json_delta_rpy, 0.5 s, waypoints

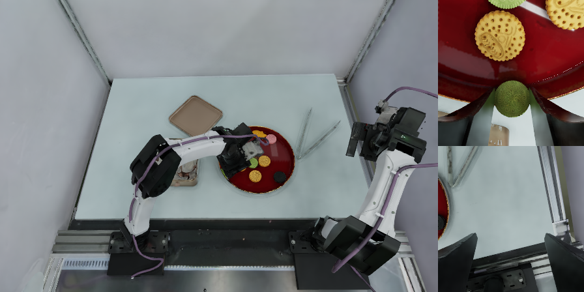R 225 -424 229, 55 -15 -82, -26 -97 0, 85. L 263 -4 33, 9 -20 -98, -92 -40 0, 42. Camera -175 0 967, 51 3 -86, 1 -100 -3

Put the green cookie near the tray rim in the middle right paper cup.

{"right": {"position": {"x": -0.2, "y": -0.2, "z": -0.2}, "rotation": {"roll": -0.1, "pitch": 0.0, "yaw": 0.5}}, "left": {"position": {"x": 2.8, "y": 11.3, "z": 61.1}, "rotation": {"roll": 0.7, "pitch": 0.1, "yaw": 0.1}, "grip": 0.37}}
